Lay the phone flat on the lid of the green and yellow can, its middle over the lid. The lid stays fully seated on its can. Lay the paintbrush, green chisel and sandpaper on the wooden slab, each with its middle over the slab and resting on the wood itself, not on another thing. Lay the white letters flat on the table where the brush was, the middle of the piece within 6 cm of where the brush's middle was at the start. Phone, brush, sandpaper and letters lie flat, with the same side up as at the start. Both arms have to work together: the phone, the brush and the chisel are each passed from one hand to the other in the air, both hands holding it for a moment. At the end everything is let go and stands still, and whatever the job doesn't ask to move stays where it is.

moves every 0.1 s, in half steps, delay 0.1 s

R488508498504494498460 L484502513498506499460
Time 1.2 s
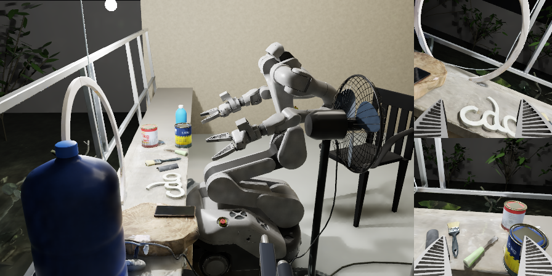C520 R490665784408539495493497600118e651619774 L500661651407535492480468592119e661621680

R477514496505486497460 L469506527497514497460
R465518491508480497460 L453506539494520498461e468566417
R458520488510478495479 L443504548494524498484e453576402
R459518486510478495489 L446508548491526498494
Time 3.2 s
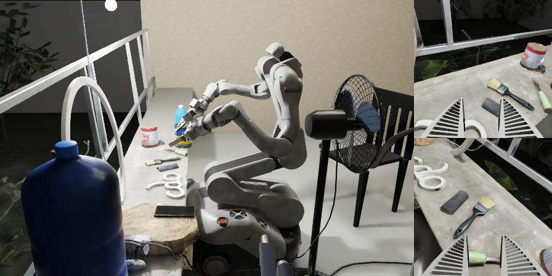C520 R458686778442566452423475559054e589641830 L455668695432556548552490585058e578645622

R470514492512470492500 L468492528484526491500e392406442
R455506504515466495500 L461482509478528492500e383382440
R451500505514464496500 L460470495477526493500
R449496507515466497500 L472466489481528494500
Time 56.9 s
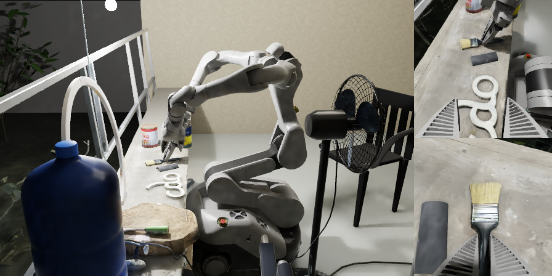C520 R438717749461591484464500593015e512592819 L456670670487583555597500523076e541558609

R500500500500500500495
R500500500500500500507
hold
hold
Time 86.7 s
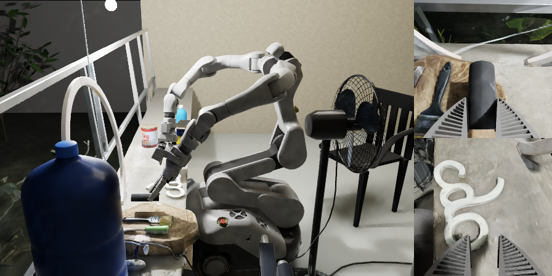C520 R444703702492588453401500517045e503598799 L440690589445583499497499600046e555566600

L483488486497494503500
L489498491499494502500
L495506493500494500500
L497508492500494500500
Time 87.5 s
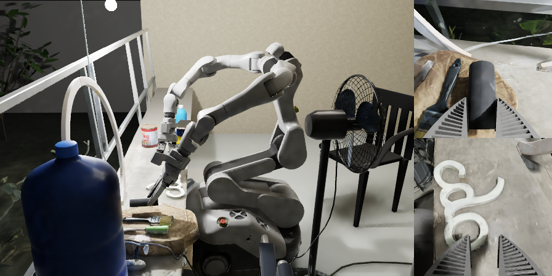C520 R444703702492588453401500517045e503598799 L439692586445583493487500599046e552567601

hold
hold
hold
hold
hold
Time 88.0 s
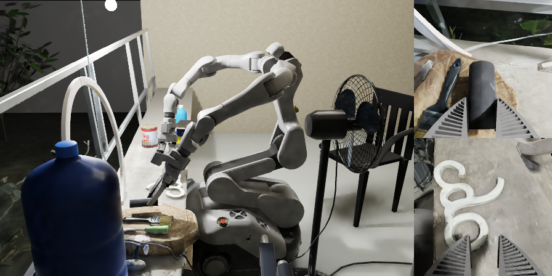C520 R444703702492588453401500517045e503598799 L439692586444583493487500599045e551567601

hold
R500512494 L499508502
R499522489 L499516502
R499534483 L501526498
R497538482 L503530500
R500532484 L502524501
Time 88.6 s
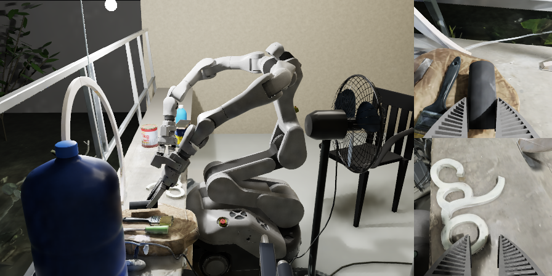C520 R443707700492588453402501518045e503601796 L438695586444583492487500599045e550568602

R500526487 L502520501
R498524487 L500518500
R498522490 L501516498
R500512494 L500510500
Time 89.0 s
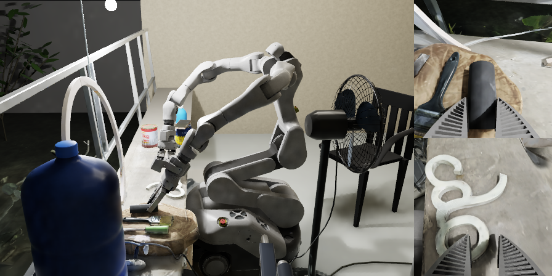C520 R443713698492588453402501518045e504605792 L438699586444583492487500599045e548570602

R500510494 L500506500
R500510494 L500504500
R500512494 L500504500
R498508496
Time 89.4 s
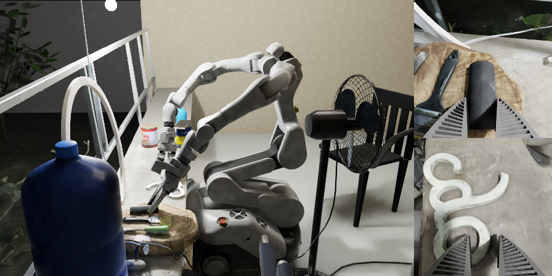C520 R443715696492588453402501517045e504606791 L439701586444583492487500599045e548571603

R500508497
R498508496 Le492492506
R498508496 Le492492506
R500500500 L500500500
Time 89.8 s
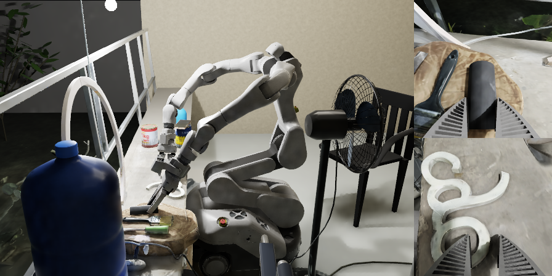C520 R442716696492588453402501517045e504607789 L439701586444583493486500599045e548571603

R500500500 L500500500
hold
hold
hold
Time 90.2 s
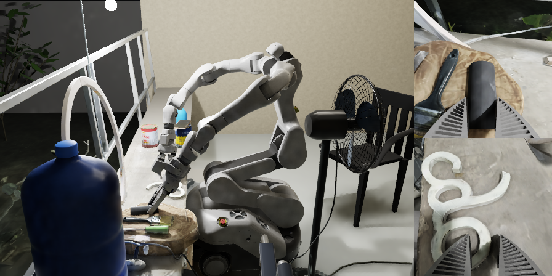C520 R443716695492588453402501517045e504607789 L439701586444583493486500599045e548571603

hold
L500500500
R496500502 L498498499
R496500502
hold
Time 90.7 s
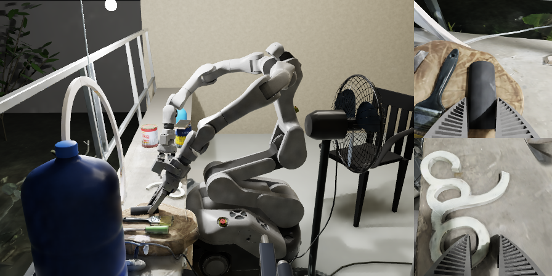C520 R442716696492588453401500517045e504607789 L439701586444583493487500599045e548571603

R500500500498500499495 L499500502500498500521
R500500500498500499495 L499500502500498500521
R500502500500502500493 L500500503500500500512
R500502500500500500493
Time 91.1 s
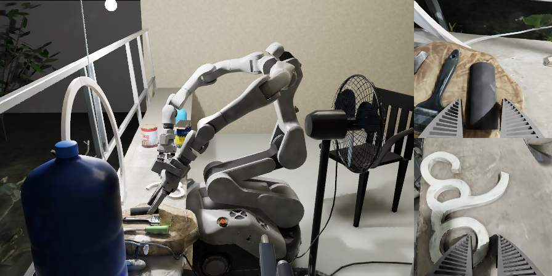C520 R442716695492588453401500517039e504608789 L439701586444583492486500599064e548571603

R503502500501500498493
R502502501500500500493
R502502501500500500493
R500500500500500500493
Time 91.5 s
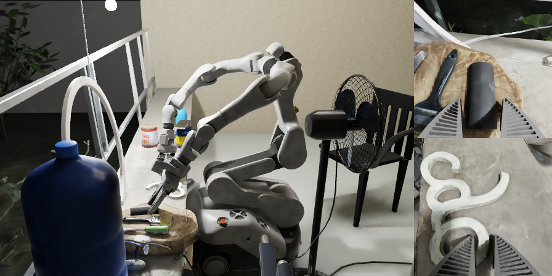C520 R442716695492588453401501517027e504608789 L439701586444583492486500599065e548570603

R500500500500500500493
R500500500500500500493
R500500500500500500493
R499500502500500500493
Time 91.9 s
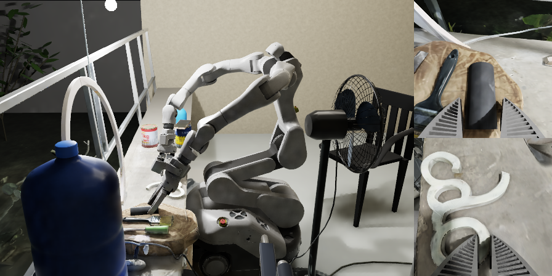C520 R442716695492588453401501517019e504608789 L439701586444583492486500599065e548570603

R499500502500500500495
R500500500500500500495
R500500500500500500507
hold
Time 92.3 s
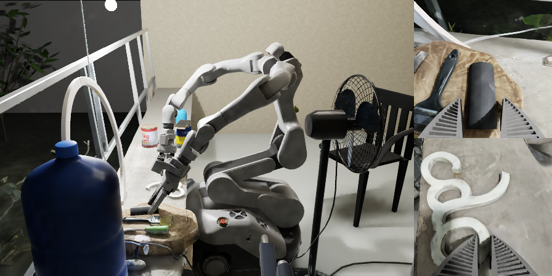C520 R442716695492588453401501517018e504608789 L439701586444583492486500599065e548570603

hold
hold
R500482503500500500490 L500486500
R499464507 L500470500
R487446539 L501442498501500496500
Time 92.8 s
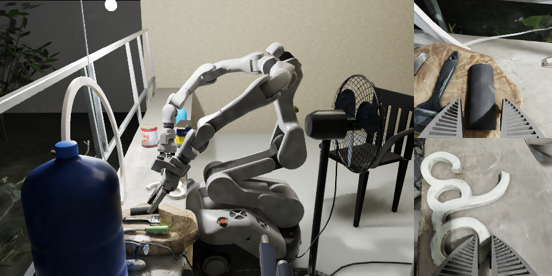C520 R443715696493588453401501517018e504606791 L438699586444583492486500599065e548569603

R478438568 L503418497501500490500
R475454581 L498418499503500487500
R473472577 L494426500502500486500
R477480570e515498544 L496436502501500483500
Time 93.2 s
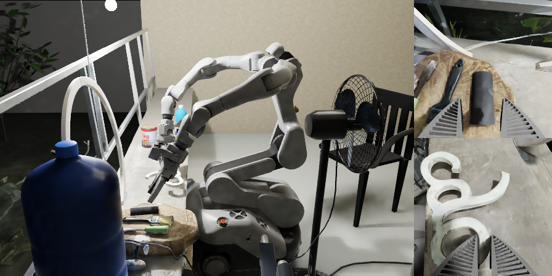C520 R440706709493588453401501517018e504600800 L440685585451587493486500599065e549562604

R484486544e511502528 L495458503502500488500
R491498548 L495472503500500494500
R491498560 L500478503502500494500e489494509
R480492572 L499474502502500494500
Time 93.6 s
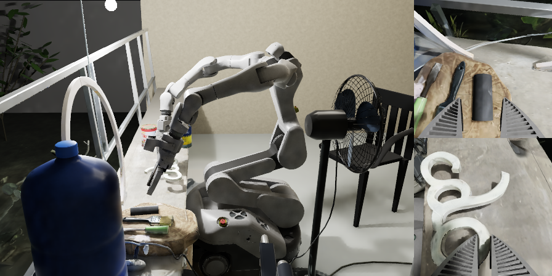C520 R437705720493588453401501517018e506600806 L439677586457590494486500599065e544557608

R481490547 L506492500501500493500
R481492547 L502498504
R482494561 L502500504
R478496576 L502502504
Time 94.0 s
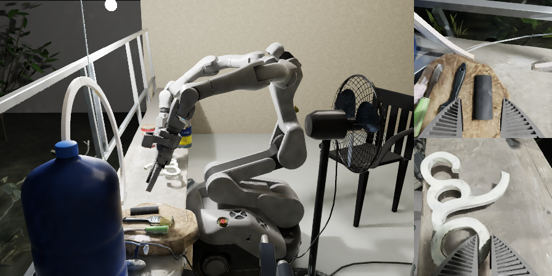C520 R435704731493588453401501517018e509599811 L439674585460591494486500599065e543556609

R483494548e511510518 L502502504
R482496545e511512515
R489506562
R483506575
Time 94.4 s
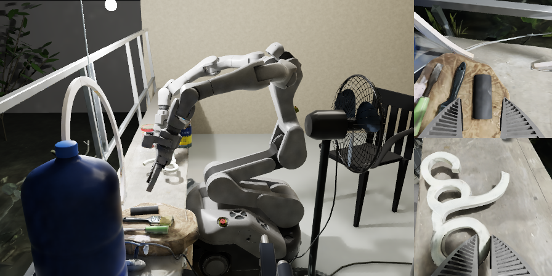C520 R431703742492588453401501517018e511600815 L439675586460591494486500599065e542556609

R488504548
R488508548502502501490
R488510561
R484512574
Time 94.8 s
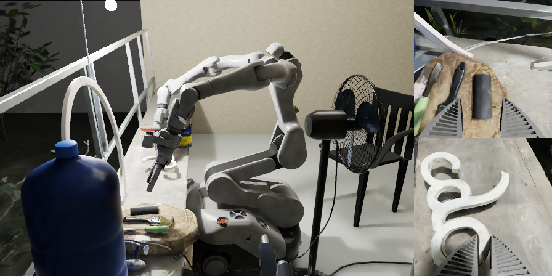C520 R428704754492588453402500517018e512601817 L439675586460592494486500599065e542556609

R491510548
R493516539
R493522539
R493522536e502532486
